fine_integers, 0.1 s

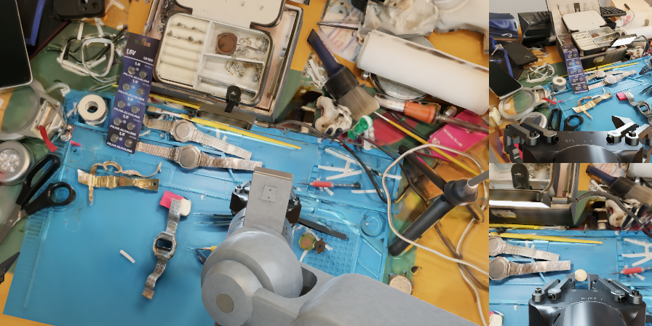R 504 13 11, 51 7 -86, 14 -99 0, 18. L 306 324 124, 79 -24 -57, -29 -96 0, 103. Camera 355 0 770, 21 7 -98, 34 -94 0
50391,1269,1149,-29890,-2039,-8217,1814,30624,32435,12440,26431,-3842,13798,10320

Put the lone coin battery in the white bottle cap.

50177,322,2699,-29832,-2115,-8305,1010,30624,32435,12440,26431,-3842,13798,10320
